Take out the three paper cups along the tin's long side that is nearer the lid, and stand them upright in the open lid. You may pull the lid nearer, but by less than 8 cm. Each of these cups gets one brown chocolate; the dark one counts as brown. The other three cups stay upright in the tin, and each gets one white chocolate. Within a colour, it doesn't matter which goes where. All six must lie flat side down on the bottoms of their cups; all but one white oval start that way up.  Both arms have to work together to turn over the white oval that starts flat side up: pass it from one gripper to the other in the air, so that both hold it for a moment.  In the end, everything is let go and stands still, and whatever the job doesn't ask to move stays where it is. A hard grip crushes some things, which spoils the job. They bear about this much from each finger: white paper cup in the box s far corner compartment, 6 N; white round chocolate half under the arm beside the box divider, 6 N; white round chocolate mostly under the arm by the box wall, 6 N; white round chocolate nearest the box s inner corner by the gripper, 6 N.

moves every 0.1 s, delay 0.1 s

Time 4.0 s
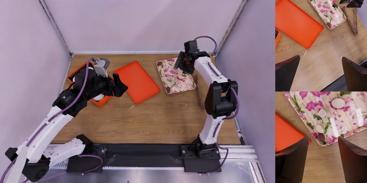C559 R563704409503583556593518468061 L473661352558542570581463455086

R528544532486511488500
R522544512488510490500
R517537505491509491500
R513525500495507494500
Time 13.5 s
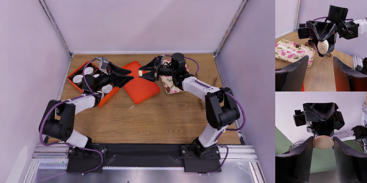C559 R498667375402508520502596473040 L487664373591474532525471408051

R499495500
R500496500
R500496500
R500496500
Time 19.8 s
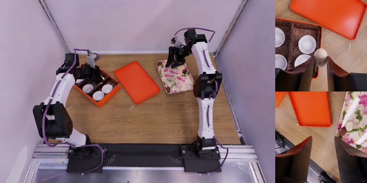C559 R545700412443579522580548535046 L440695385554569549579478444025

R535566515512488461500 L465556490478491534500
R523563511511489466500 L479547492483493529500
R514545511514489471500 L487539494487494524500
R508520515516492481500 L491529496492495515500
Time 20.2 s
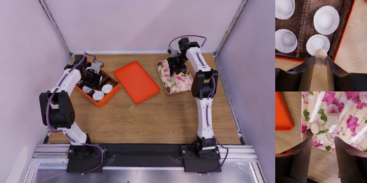C559 R554723413471594520587517547046 L431713382524591534588493453025

R507507515514496489500 L493524497496496508500
R507498513511499495500 L496516498498497503500
R505496507507500497500 L499512497
R504496501504500498500 L501510494
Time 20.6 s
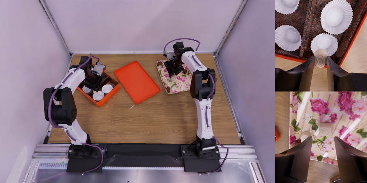C559 R554728417480594529585502553046 L429717383513594531590502456025

R504494498 L502509493
R503494496 L503509492
R503493496 L503508493
R502494496 L503505495
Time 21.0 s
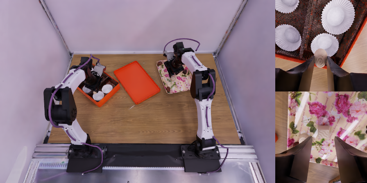C559 R555729417481593531585500553046 L428719382513594530590502457025

R501496498 L503502498
R501500498 L503501499
R501503498 L502500499
R500504498 L502500500
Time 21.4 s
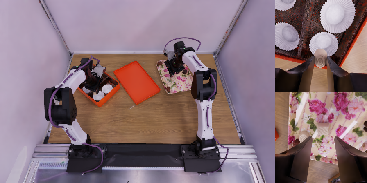C559 R555726417481593532585499553046 L429720381513595529590501457025

R500503499 L502499500
R500502499
R500502500
R500502499
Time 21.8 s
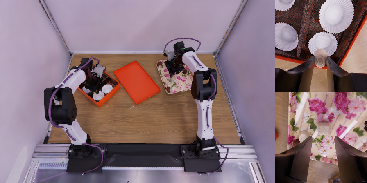C559 R555727417481593532585499553046 L429720381514595529590500457025

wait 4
R500507500499502500500 L501506501
R500512499499503500500 L502513502
R500519499499504500500 L503523502
R500523499500505500500 L503531502
R500521502501504500500 L502531503
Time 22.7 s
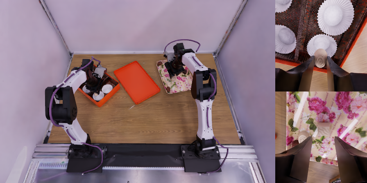C559 R556730415482594530585499552046 L430724381514595528590500456025

R499519504501504501500 L501528505
R499513507502503501500 L500522507503499500500
R498512506502502501500 L500519506504499500500
R498512503 L500515506503499500500
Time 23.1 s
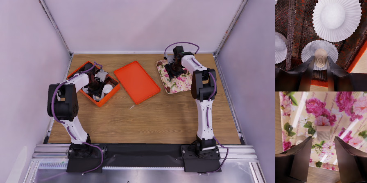C559 R556734416483593532586499551046 L430732381514595527590499456025

R499510501 L500512505
R499507501 L499508505
R499507501 L499505503
R499507500 L499503501
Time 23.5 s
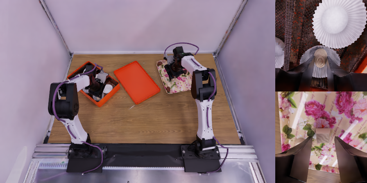C559 R556735416483593533586498551046 L430735382514595529590500456025

R499507500 L499502500
R499507500 L499502499
R500507499 L499502499
R500507499
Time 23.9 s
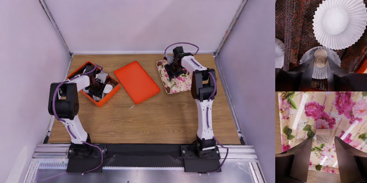C559 R556735416482593533587499550046 L430736382514595529590500456025

R500507499
R500506499
R500504499
hold
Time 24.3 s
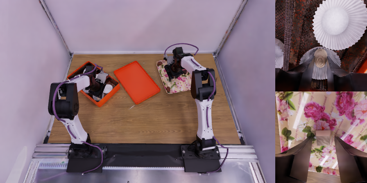C559 R556737416483593532587499549046 L430736382514595529590500457025

R500498500
R500497500
R500498500
R500498500
R500498500
R500498500
R500498500
R500498500
R500498500
R500498500
R500498500
R500498500
R500498501
R500498500
R500498501500500500472 L500500500500500501514
R500498501500500500472 L500500500500500501508
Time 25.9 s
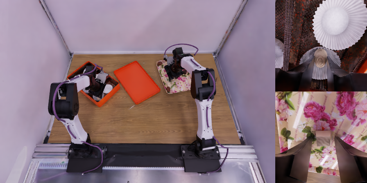C559 R556738416483593531587499549043 L430736382514595529590500457026

R500498501500500500479 L500501500500500501506
R500498501500500500493
R500498501500500500493
R500498501500500500493
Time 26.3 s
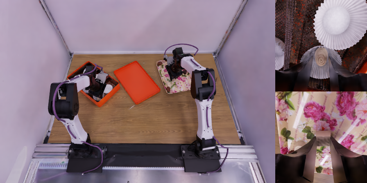C559 R556738416483593531587499549026 L430736382513595529590501457033

R500493501 L501494500
R500487501 L501488500
R500475501 L501474500
R500465501 L501459500
R499450499 L501440504503496498500
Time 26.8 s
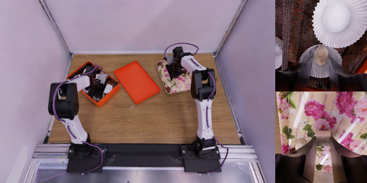C559 R556735416483594531587500549026 L430736380513596527590500457033

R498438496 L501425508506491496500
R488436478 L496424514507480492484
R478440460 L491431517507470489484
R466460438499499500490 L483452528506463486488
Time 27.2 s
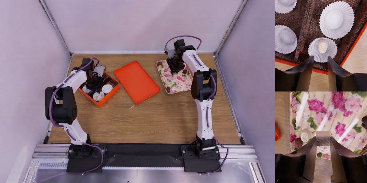C559 R555719415484593533587498549024 L430717385513593534595498468018

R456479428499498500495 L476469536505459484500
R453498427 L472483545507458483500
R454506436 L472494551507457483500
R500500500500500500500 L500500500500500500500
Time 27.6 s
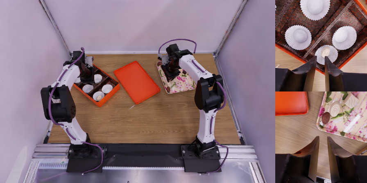C559 R540714389483595527584500554018 L421714393509591541599486508017

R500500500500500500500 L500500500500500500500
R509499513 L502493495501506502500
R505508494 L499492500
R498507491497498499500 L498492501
